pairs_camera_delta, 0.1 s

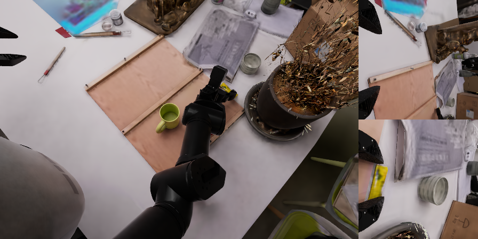R 213 -145 880, 53 -35 77, 80 49 -33, 63. L -528 -248 663, 68 -20 70, 51 82 -27, 92. Camera 797, 0 -33 -94

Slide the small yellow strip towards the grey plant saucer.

R: position x=+0 y=+2 z=-2 rotation rx=-0.1 ry=+0.0 rz=-0.1 grip=-1
